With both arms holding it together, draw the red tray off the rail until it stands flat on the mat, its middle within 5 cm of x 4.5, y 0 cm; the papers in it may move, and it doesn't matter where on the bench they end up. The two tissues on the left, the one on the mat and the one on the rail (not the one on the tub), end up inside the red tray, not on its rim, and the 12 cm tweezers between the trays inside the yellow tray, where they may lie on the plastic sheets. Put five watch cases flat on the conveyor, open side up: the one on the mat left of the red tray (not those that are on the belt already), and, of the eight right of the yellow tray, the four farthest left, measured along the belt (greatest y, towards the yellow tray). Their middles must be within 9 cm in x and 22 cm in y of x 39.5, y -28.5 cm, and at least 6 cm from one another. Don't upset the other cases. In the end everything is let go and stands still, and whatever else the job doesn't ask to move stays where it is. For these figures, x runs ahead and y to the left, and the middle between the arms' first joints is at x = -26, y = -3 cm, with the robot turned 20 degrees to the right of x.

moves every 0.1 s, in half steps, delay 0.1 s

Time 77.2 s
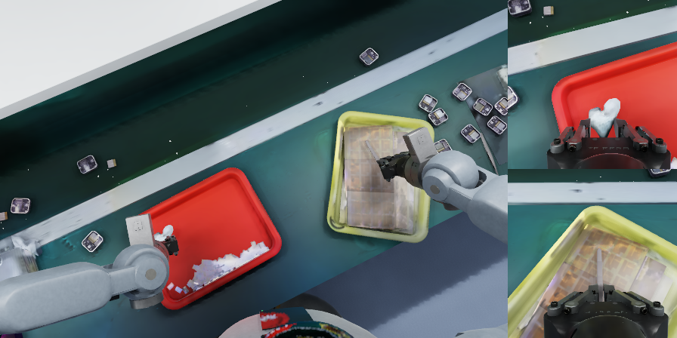C574 R579794331487590541590493544007e649682252 L446798287494594534598499522033e379674238

R510538500 L504550503
R506516499498500500518 L500520502500500502522
R501500504500500500518 L497504504502500500522
R499498504500500500515 L497500504500500500519
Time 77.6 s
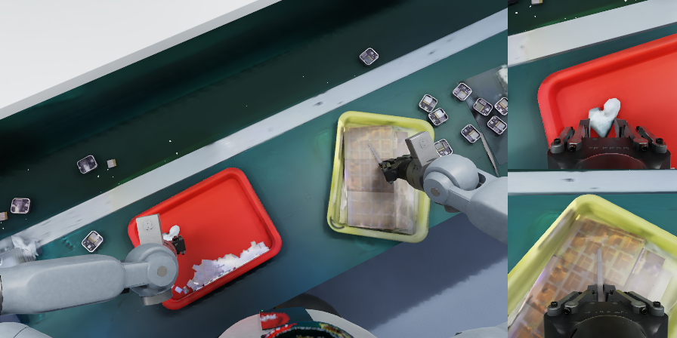C574 R582801332487590541590493543015e649683253 L449807289494594534598499521041e383677249

L496500501500500500506
L497500504
R501498504
hold
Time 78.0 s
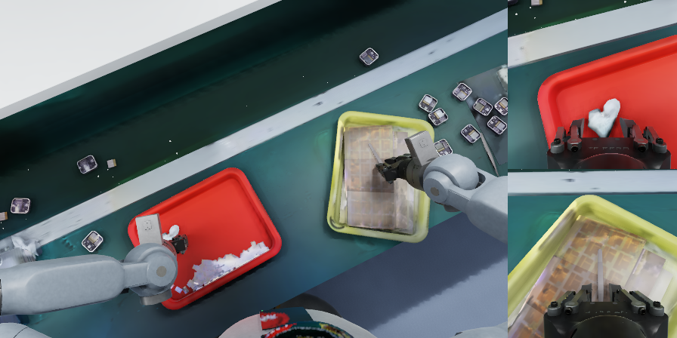C574 R582801332487590541590493543024e649683253 L448807289494594534598499521053e383677248

R506480501502496500500 L498476500508510501500
R511458498502490500500 L498452498516522503500
R524452502502488502500 L488442488520528502510
R535456508504488503500 L474444487520530502510
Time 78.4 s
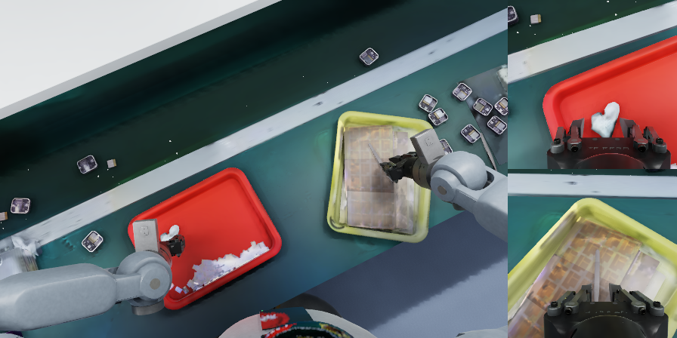C574 R584796332485590541588493548024e650682249 L447800290497590542600499510054e380677236

R552470516504488501540 L458460486520528502507
R554482516502488502540 L448472495522528500500e544640167
R560492519502490502530 L440488493523526498500e580592230
R562496519502490500511 L417498489522524502500e574506326
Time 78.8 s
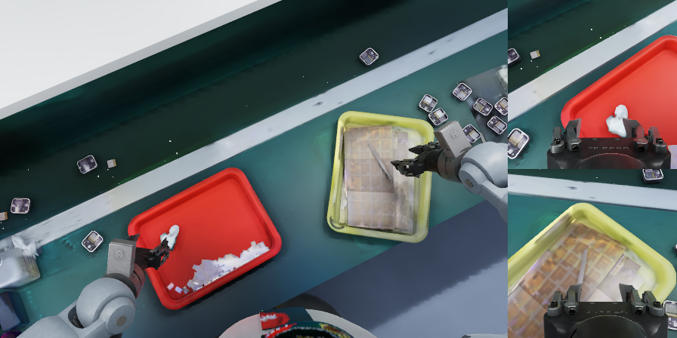C574 R593791334479589540582494557059e652681242 L440792291509582557599500485062e380690186

R560500519502490500500 L415506485517524505500
R560502517502490500500 L421506490517526505500
R562504517502490500500 L418508491509524508500
R564504518502490502500 L414510491498520512500
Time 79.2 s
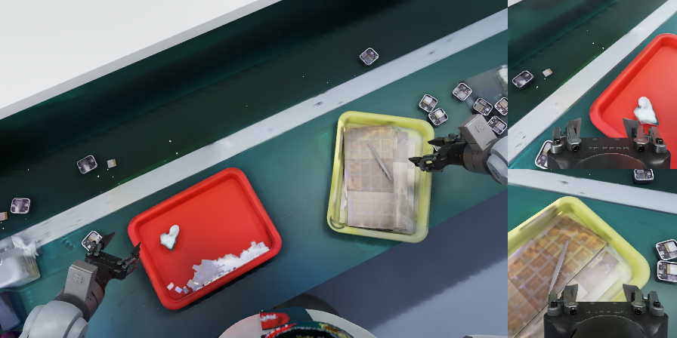C574 R605791338475589539577493564065e652681240 L426791290520573565594506465062e391688163

R562506517502490502500 L421502496496520513500
R560506519502490500500 L423502496487518516500
R558506517502490500500 L423502496478516520500
R560506515500490500500 L423500498476516522500
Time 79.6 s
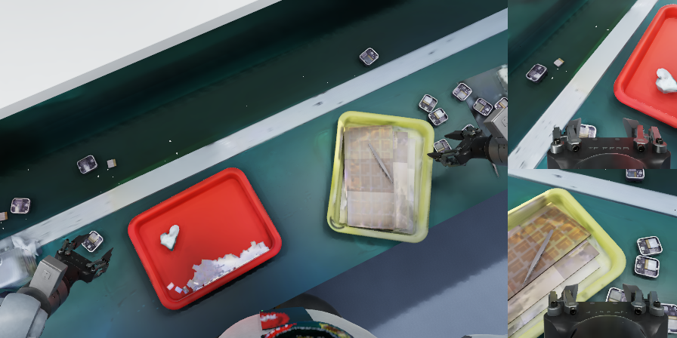C574 R616791342470587538571494570065e652681242 L410792288521580556586512451062e389685165

R563508513500488500500 L425500499476516520500
R562506517502488500500 L423500498478514520500
R565508514500490500500 L425500497478514522500
R562506515500490500500 L426500495476514522500
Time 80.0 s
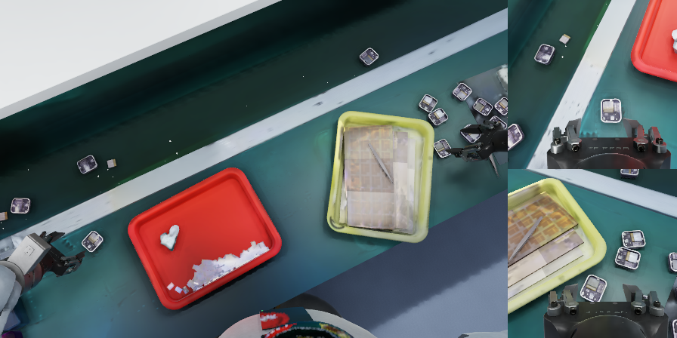C574 R628792345466587536564494577065e651682247 L395792287514591539577514438062e384682174

R562506515502490498500e491516527 L429500499476514520500
R541506508500494498500e496516513 L455500500486508512500
R533506506500496500500 L462500499488506510500
R529504507502492502500 L456502494484508511500
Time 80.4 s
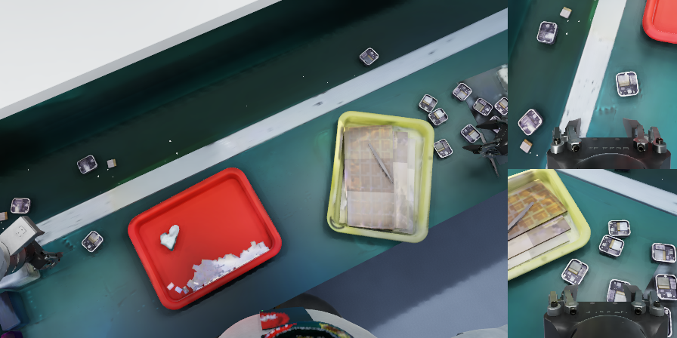C574 R637793347464587534560493580065e650683251 L384792286506596526570514430062e381682182

R537502509500494500500 L457498502486508512500
R528504505 L469500501492506509500
R519504506500496500500 L478500500493504505500e496512511
R516504501 L478502496493504505500e496512513
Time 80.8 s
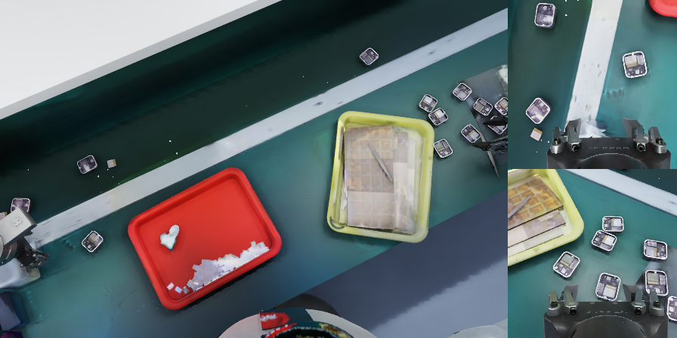C574 R643793350462586533555493583065e648685256 L376793284500599515565512425062e379682188

R518504501500498500500 L481498505495504505500
R514502501 L484500501495504505500
R510502500500496500500 L487500502495504505500
R508502499 L488500498495502503500
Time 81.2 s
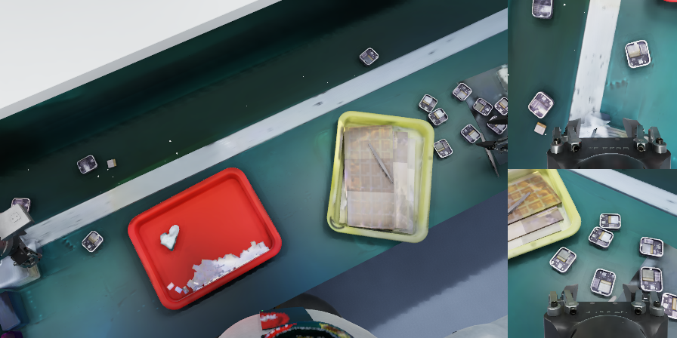C574 R646793350461586533554493584065e647686258 L372792284497599512563511423062e378683190

R510504500 L490500500497502504500
R508504499 L488500500497502504500
R506502499500498500500 L492500501496502501500
L494500501
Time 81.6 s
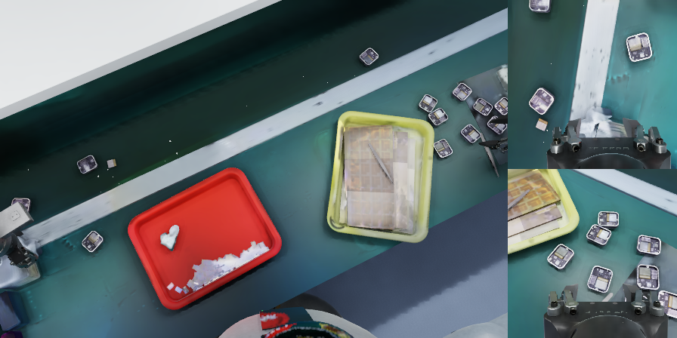C574 R648794351460586532553493585065e646686260 L370793284495599509561510421062e377683192

hold
hold
hold
R494506499500516500492 L498512502
R492510499500532500493 L497526504
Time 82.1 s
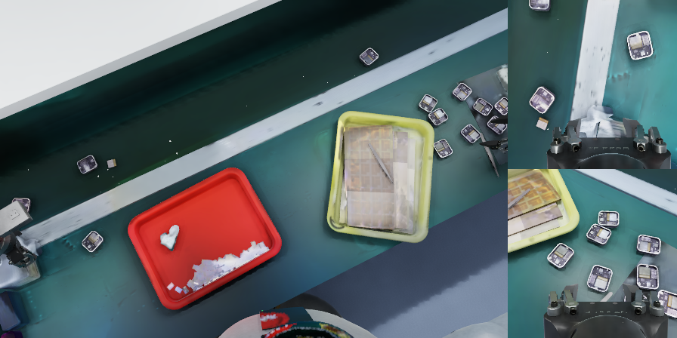C574 R648794351461586533555492583064e646686259 L369793284495600508561510421062e377683193

R487510496500536502495 L498538500
R482510501500536502500 L498542500
R477520506500526502500 L498542500
R474530509500516502500 L496540499
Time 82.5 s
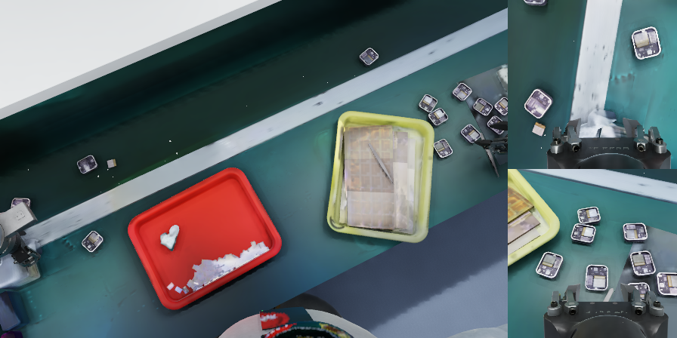C574 R646797351471586542575493566059e649685252 L369800285495599508560510421062e377683196

R479538513500508500500 L496532497
R483540513 L498524498
R495526507500498500468 L500512498500500500460
R504510501498500498468 L500504498500500500460
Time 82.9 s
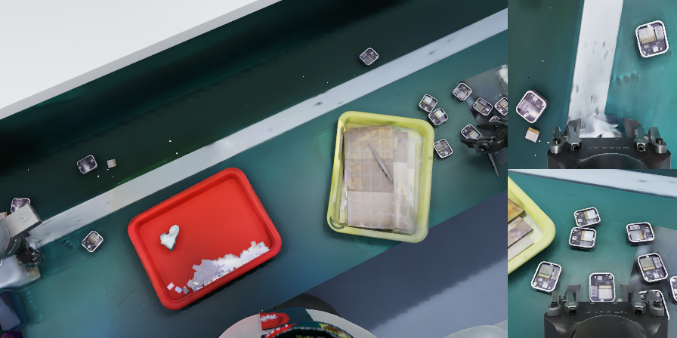C574 R641804353472586544578493562054e648687255 L368806285495600508560510421057e376683199

R506500501500502498478 L500500498500500500460
R502500500500500500489 L500500498500500500460
R502500500500500500489 L500500498500500500460
R502500500500500500489 L502500500500500500460
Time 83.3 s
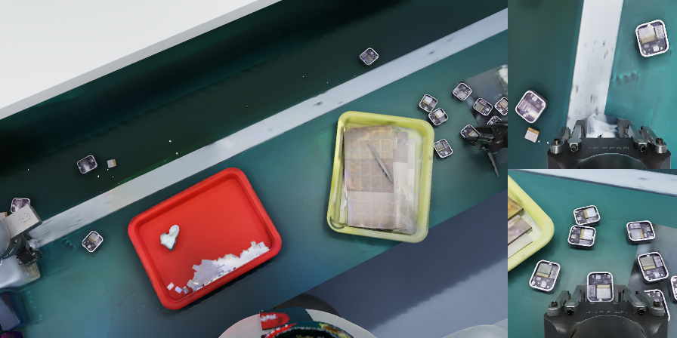C574 R641804353473586543578493562038e648687255 L368806285494600508560510421043e376683200

R500480500 L505476507
R500458500 L508452514
R499436504 L508428526
R497426504e513492462 L509418526
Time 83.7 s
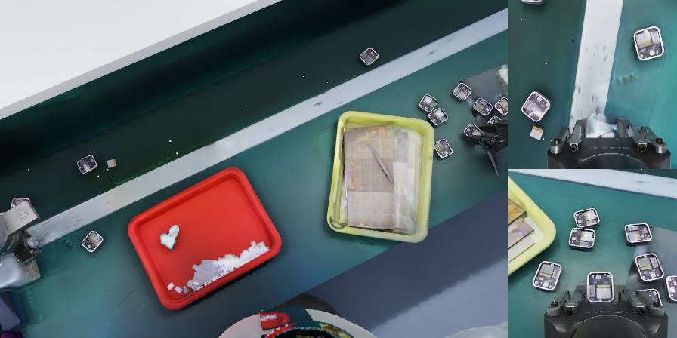C574 R642799353473586543578493562038e649686253 L369800286495600507560509421043e376683198

R497442506e510498469 L506436521
R495466503 L503462515
R496488497 L501484504
R500494500 L499492504
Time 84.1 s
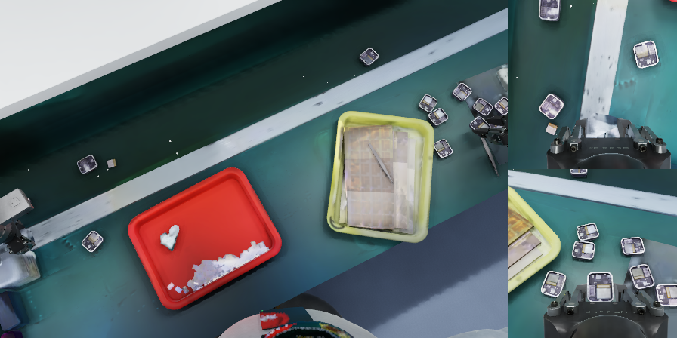C574 R642790353473586543578493562038e650684248 L370789289495600508560510421043e376684197

R500496502 L500498502
hold
hold
hold
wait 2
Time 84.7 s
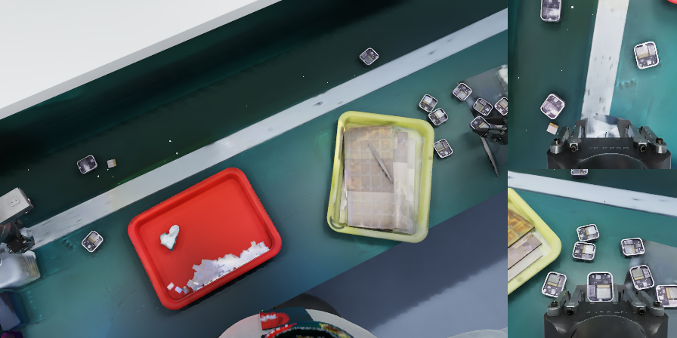C574 R642790353473586543578493562038e651684248 L370789289495600508560510421043e376684197

hold
R479500513 L522500504509496494490
R459500525 L543500508517492485490
R436498537500496500490 L557502502520492479490
R434498539 L562502507522492478490
R434498541 L562504505522490478490
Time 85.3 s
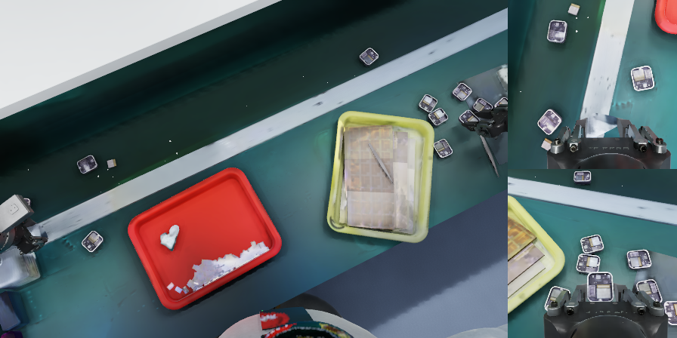C574 R634789358473586543578493563038e649685252 L379789292505598521566513426043e378684190

R436500539502496500490 L564502506522490478490
R436500537 L564502506523490476490
R438500538 L564502506523492476490
R434500537500496500490 L562504505522492478490
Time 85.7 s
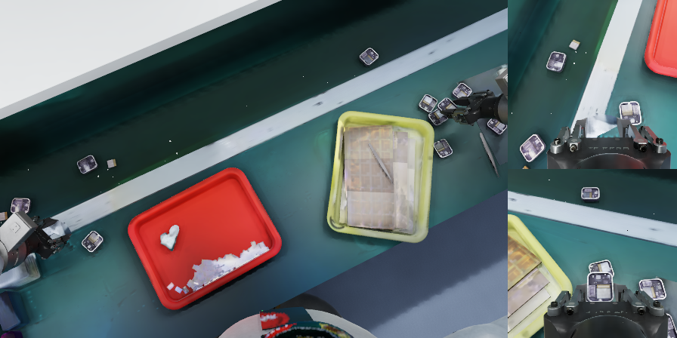C574 R621789366473586543577493564038e646686259 L393789295519590539574513434043e381684180

R434500537 L564502506522490478490
R440500540e479518537 L566502504520490477490
R440500540500498500490e477520538 L566502506522490478490
R438502538 L566502508523490476490
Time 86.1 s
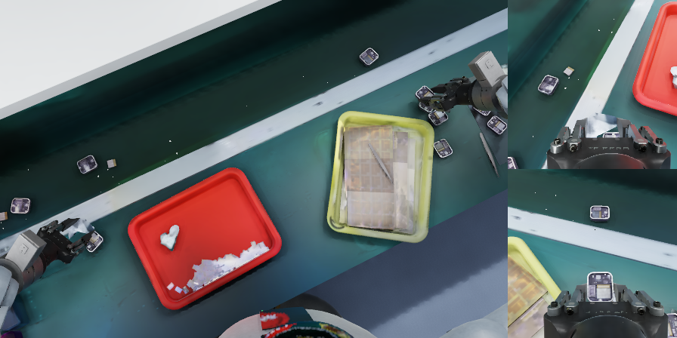C574 R608789374472586542575493565038e642688267 L406788298529578555581511442043e385686173

R441502536500498500490 L564502504521490475490
R440502538 L564502506518490481490
R440502538500498500490 L566502504511490484490
R440502538 L568500506509492485490
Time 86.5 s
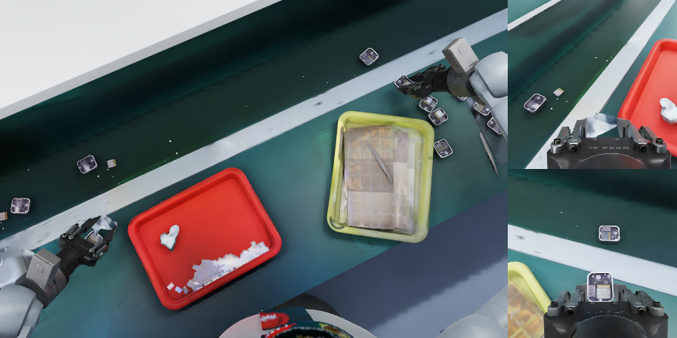C574 R595789382471586542574493567038e636691276 L419788300535564568586507450043e386687170

R442502538500498500490 L566500506497492493490
R442500540 L568502506486494501490
R442500538500498500490 L574496509483496505490
R442498540 L574496507483494505490
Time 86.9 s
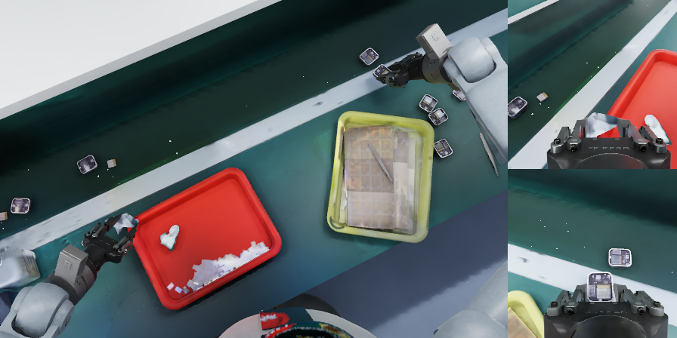C574 R585790389470586541573493568038e630693283 L429789302532566569590503456043e385688173

R442500540500498500490 L576496506483494503490
R442500540e449494544 L574498505483496503490
R442500538500498500490e448494541 L570500507481496505490
R446500541 L570500507481496505490
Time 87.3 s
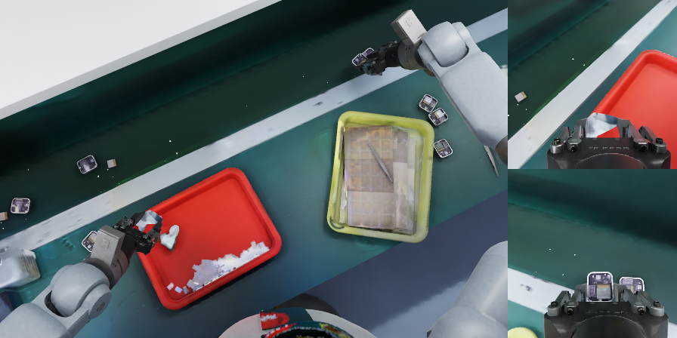C574 R570789397469586540572494569038e618693293 L444790303524577559592500462043e378686194

R446500539 L568498506483496505490
R444506539500498500490 L566504504483494505490
R442510538 L566506506483494505490
R447516537 L562510505481494507490
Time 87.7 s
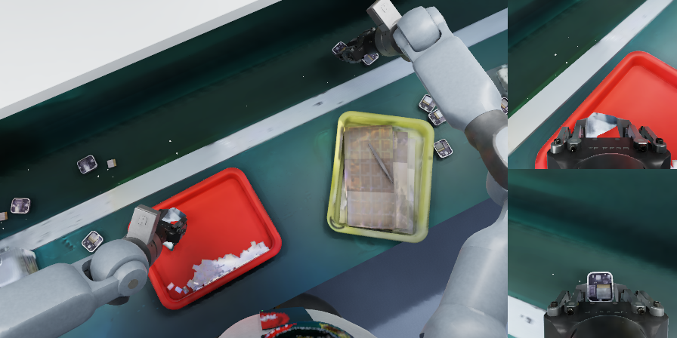C574 R558789406468586540571493570038e606695301 L457791304518585549594499467043e377678226

R457534533 L555522510489498504490e542486628
R464550528 L550534513
R474558522 L542540504496498501490
R489534514 L522524500
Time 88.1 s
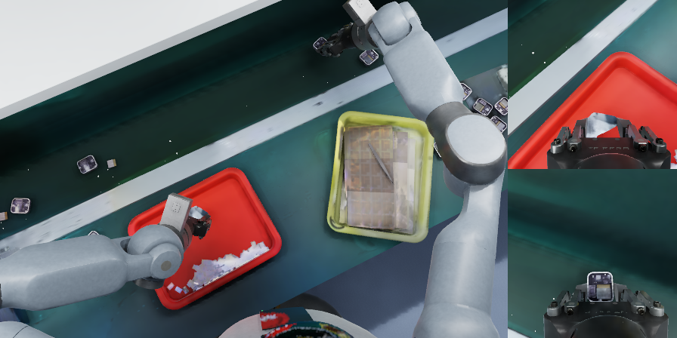C574 R548795411468586540570494571038e592699306 L468795305516588544595499468043e384676249

R505530507 L506522501
R509534506 L500530500
R501534496 L500526498
R502516498500500498514 L498512498500500500518
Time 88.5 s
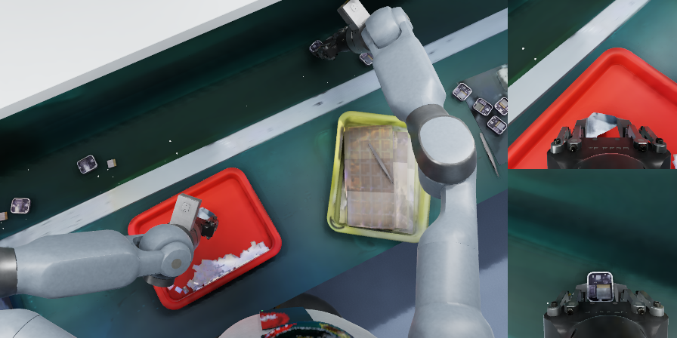C574 R546802413468586540571493570038e583705307 L471800305515589543595499469043e387678257

R504502503502500500514 L500504500500500500518
R502502500502498500511 L500502498500500500516
L500502498500500500505
hold
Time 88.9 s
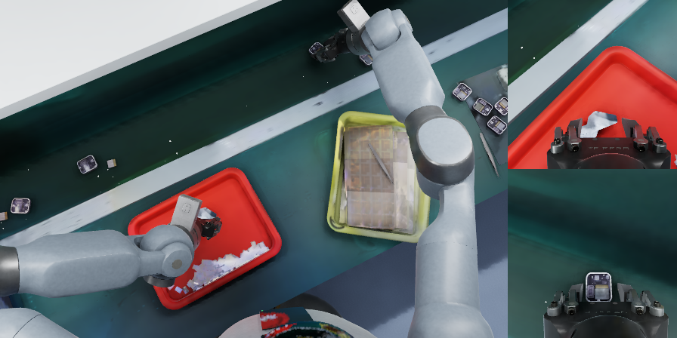C574 R547803413468586540571493571050e582705307 L471801305515589543595499469059e387679257

hold
hold
R500490498 L498496500500496500500
R503480496 L498490500500494500500
R504474499 L500488498
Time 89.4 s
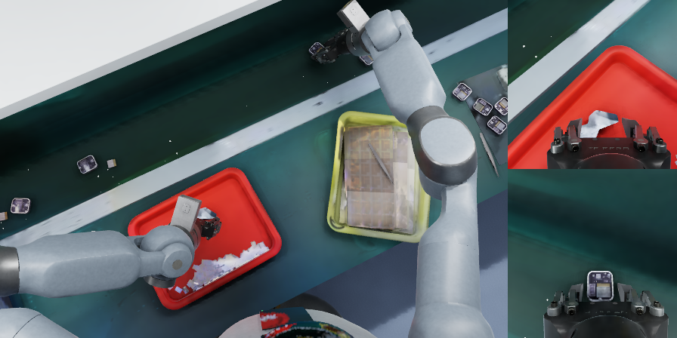C574 R547803412468586540570493571050e584705306 L471801305514589543596499470059e387679257

R498478498 L500490500500496498500
R496484499e506482503 L498492500
R498484500e501482504 L498492500502496500500
R506486501 L498492502
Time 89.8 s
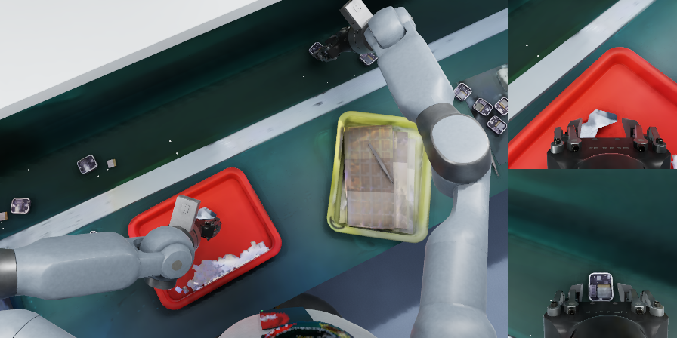C574 R547799412468586540570493571050e588702306 L470799305513589544596499473059e387679256

R504486499500498500500 L502494498
R502488498 L500494500500498500500
R502490500 L500494500
R502496500 L502496502
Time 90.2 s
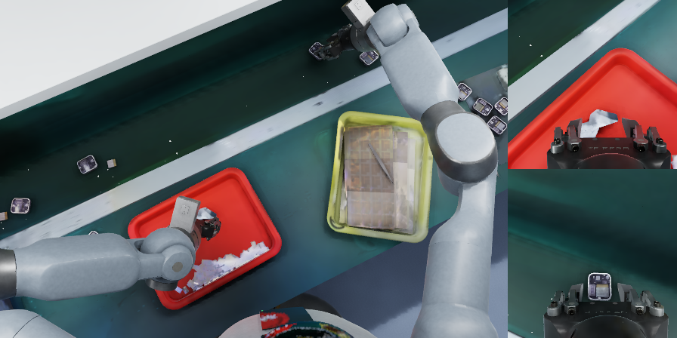C574 R548797412468586540570493572050e590699306 L470798304512589544597499474059e387679256

hold
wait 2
R519478485 L489482496500488500500
R538458470500498498500 L477466492502478500500
R546460462500496500518 L472470487502480498505
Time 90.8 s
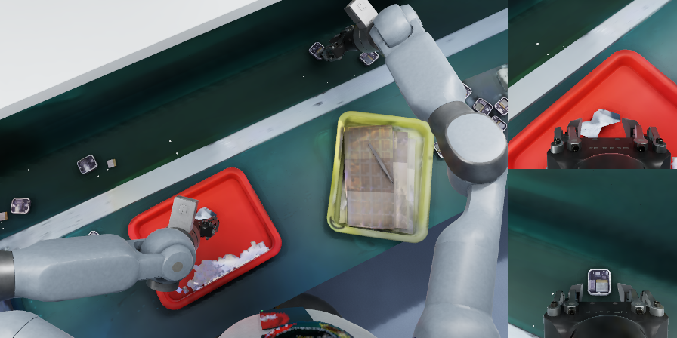C574 R551794410468586540570493571050e595697305 L468796304509589545598500481059e386678255

R537480452500494502518 L466482484502480498505
R542494447498494500512 L462486485500480500500
R546496449 L462492483500480500500
R541496453502494500500 L460496487502480500500
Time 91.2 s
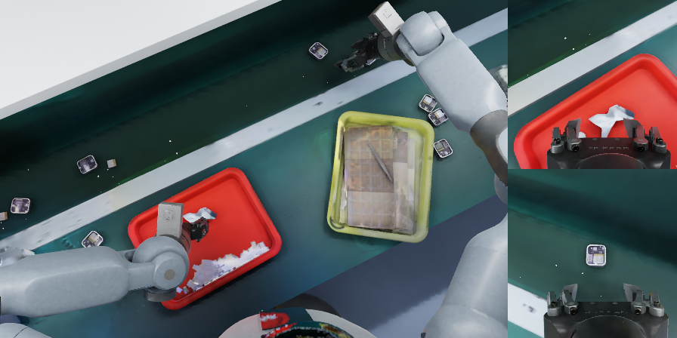C574 R562790401468586539568493573067e611691298 L460792301502588547600500496063e383678247

R545502451 L460502483500480500500
R547502452500496502500 L458504484502480500500
R545500451500496502500 L458506482502480500500
R547502452500496500500 L458506482500480500500
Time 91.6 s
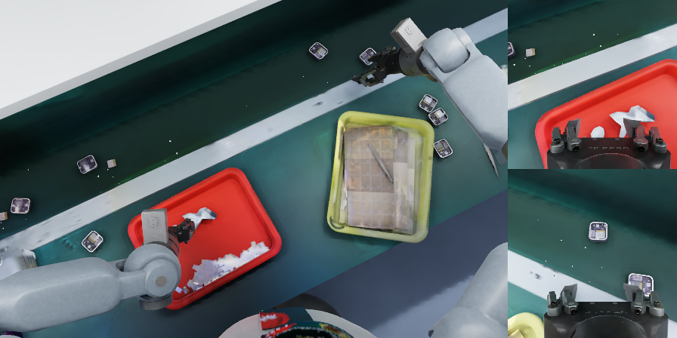C574 R573791391466586538566493575067e623689290 L451792299495587549599500511063e380679240

R545502451 L458506484500480500500
R545500451500494500500 L458506484500478500500
R547500454e535484462 L460508483500480500500
R547500454500496502500 L458508482500480500500
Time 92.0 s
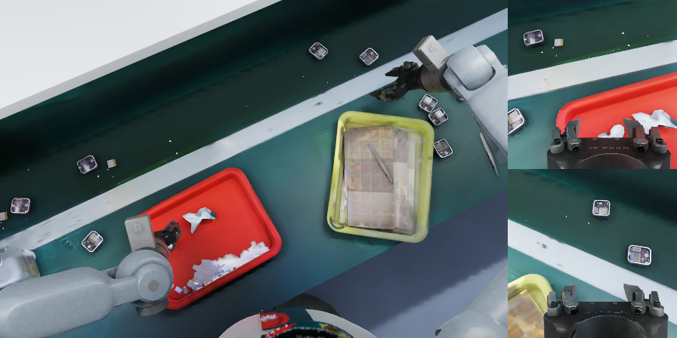C574 R584791381465586537564492577067e632687282 L442792296487587548596500526063e378680234

R547502452 L456506484502478500500
R549502454500496500500 L458506486502480500500
R547500454 L458506484500480502500
R549500454500496500500 L456506486500478502500
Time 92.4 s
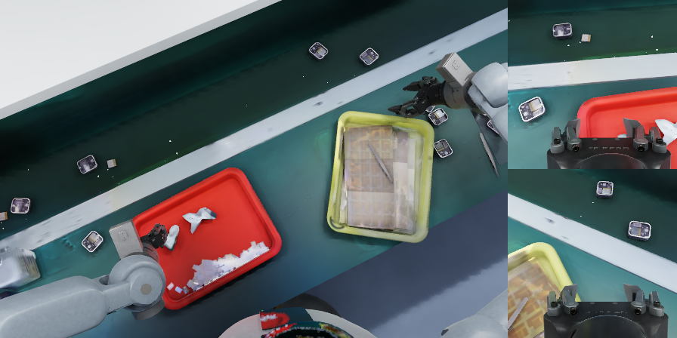C574 R594792371464586536562493578067e639685273 L434793293480586546591499541063e376681227

R549502452 L458506486500480500500
R549500454500496500500 L456506486502480500500
R549500454 L454508484502478500500
R549500456500498502500e523508451 L456508484500478500500
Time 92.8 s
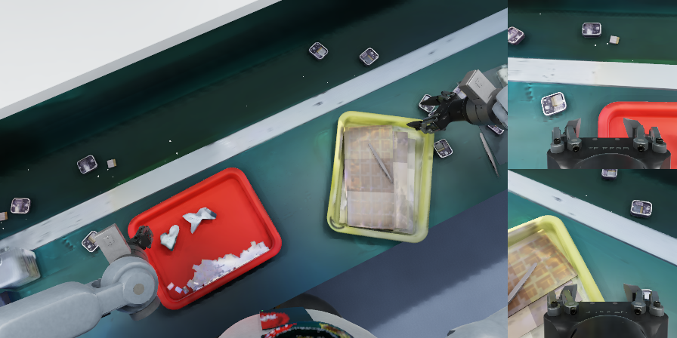C574 R605792362464586535559493580067e644684264 L425794290473586544584499554063e376682222

R549502452500496502500e523510449 L456506484500478500500
R551502454 L455506488502480502500
R551502454500498500500 L455506488502480502500
R527500474 L473504491500488500500
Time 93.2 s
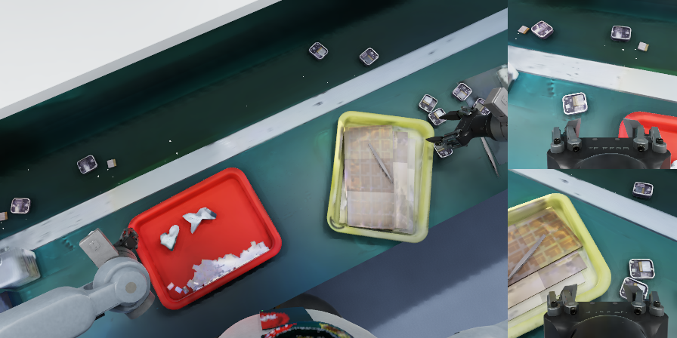C574 R617793352462586534558493581068e648684254 L416795287466585540575499566063e375683216

R522502478 L477504490500490500500
R523500474500496500500 L475504491500488500500
R534502472 L473504491500488500500
R519502483 L480502496500492500500
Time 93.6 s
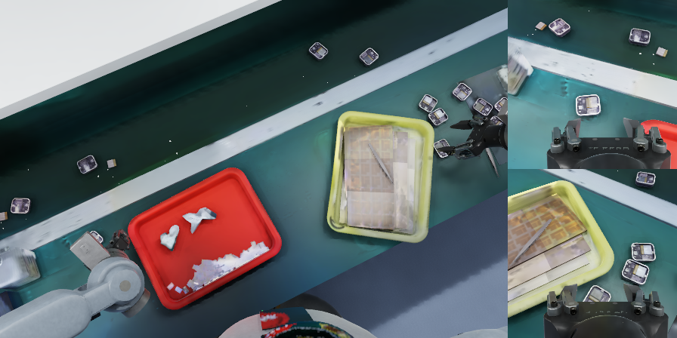C574 R622793346462586533556493582068e650684249 L411796285463585537569499572063e375683213

R517500487 L484502497500492500500
R515500486500498502500 L486500497502492500500
R515502486 L486500497
R514502490 L489502496500496502500
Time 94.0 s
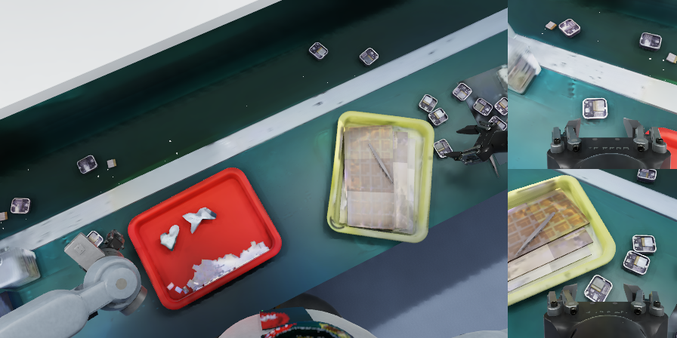C574 R626793343461586533556493583068e651683247 L408796284461585536565498576063e375683212

R512502490 L490502498
R510502492 L494502499500498500500
R510502492 L492502497500496500500
R510500492 L492502497
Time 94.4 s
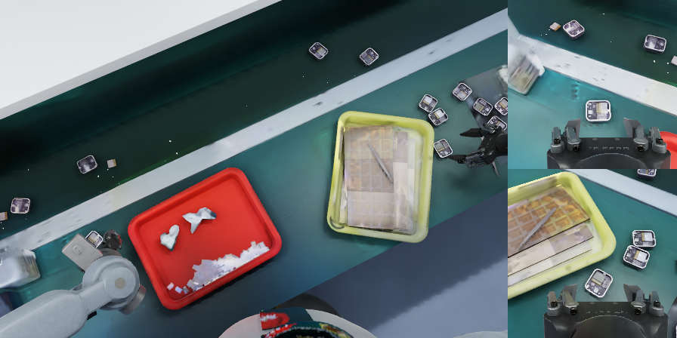C574 R628793342461586533556493583068e651683246 L407796284460585535564498577063e375683211

R509500494 L492502497
R505502497 L494502497
hold
hold
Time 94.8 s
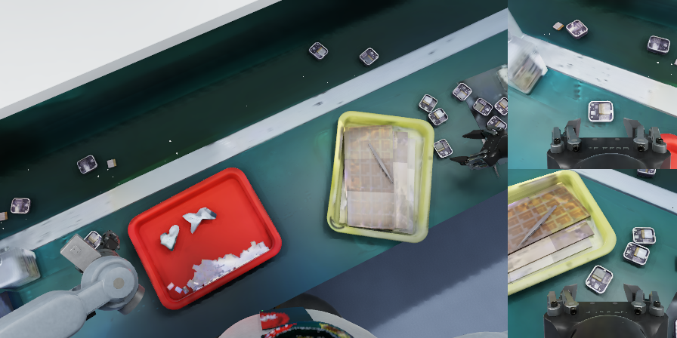C574 R629793341461586533556493583068e651683245 L406796284459585534563498578063e375683210

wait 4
R488526508 L488526510
R475552514 L478552518
R476548508 L475546512
R487534506 L480532509
R490528510 L486530510
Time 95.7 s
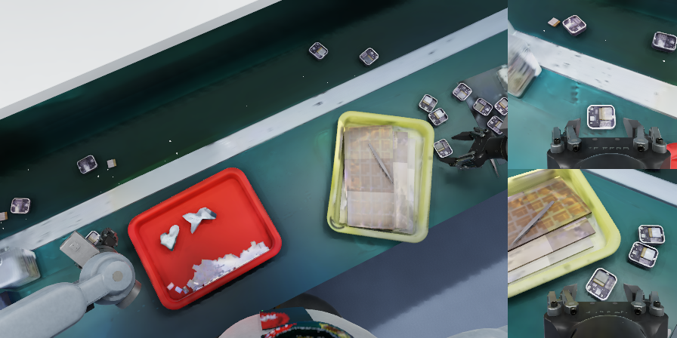C574 R625801343461586533556493583068e650685250 L402804287460585535563498578063e375683216

R491518506500498498460 L491520506500498500470
R498506502500498498460 L494506499500498500470
R500500502502500500470 L500500500500500500479
R500500502502500500480 L500500500500500500490
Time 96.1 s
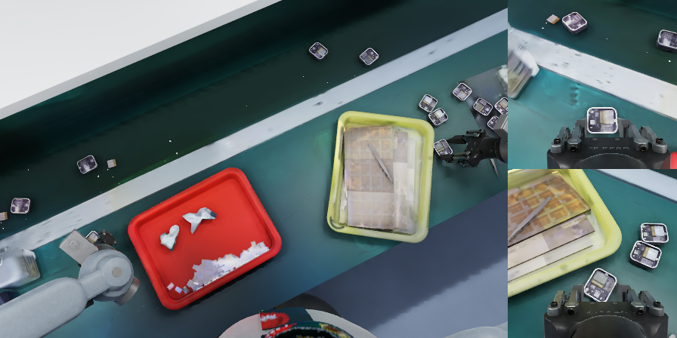C574 R624804344462586533555493583047e649686253 L401807287459585534563498578044e375683218

R500500500500500500480 L502500500500500500490
R500500500500500500480 L502500500500500500490
R500470500 L502470500
R500440500 L500440500
R497422508 L505424507
